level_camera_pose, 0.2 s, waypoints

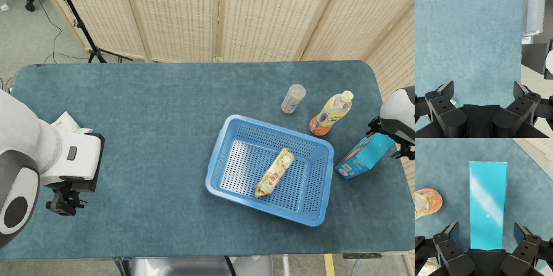R 518 697 266, 0 100 0, 67 0 -74, 78. L -243 543 121, 1 100 0, -4 0 -100, 85. Camera 860, 2 93 38, 100 -2 0
R630674317500600500567500426078 L439636280501600500496500400085

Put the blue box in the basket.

R630675317500600500567500426078
